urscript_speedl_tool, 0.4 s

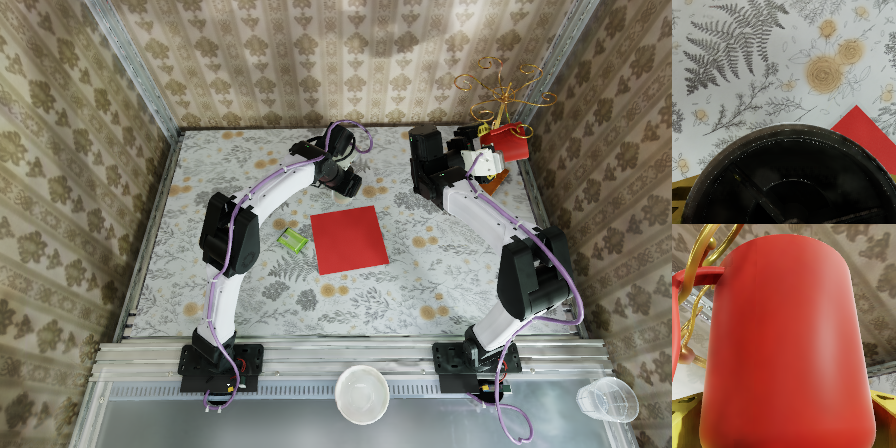R 332 641 562, 89 5 45, 29 70 -65, 75. L -3 815 603, 26 88 40, 84 0 -54, 61. Camera 933, -2 87 50, 100 2 0

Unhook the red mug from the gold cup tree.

speedl(in_tool([-0.001, -0.004, 0.001, 0.00, 0.02, 0.03]), a=5) # right
rq_move(65) # right
speedl(in_tool([-0.018, -0.016, 0.075, 0.01, -0.01, -0.02]), a=5) # left
rq_move(105) # left
